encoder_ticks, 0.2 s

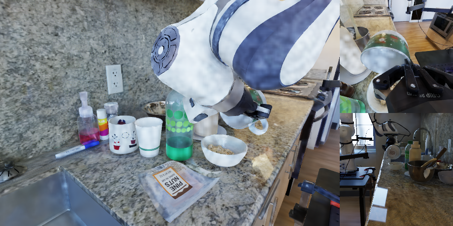R joints -5 4 26 -145 -51 98 -27, 350 -64 164, -15 -87 -47, -99 17 1, 6. Camera 207 445 330, 62 -72 -32, -76 -65 0
1997,2088,2348,400,1472,3158,1737,6

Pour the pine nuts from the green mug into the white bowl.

1970,1906,2295,308,1551,3344,1578,0
